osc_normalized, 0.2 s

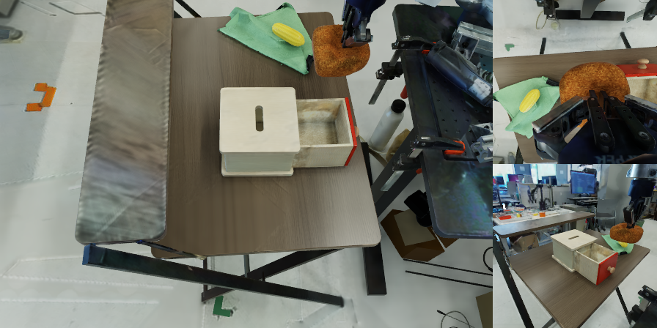R 505 -13 171, 2 -1 -100, -8 100 -1, 10. Camera 661 558 755, 3 -45 -89, -100 -8 0

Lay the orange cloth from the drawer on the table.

[-0.007, -0.020, -0.143, -0.009, 0.002, 0.003, 0.99]
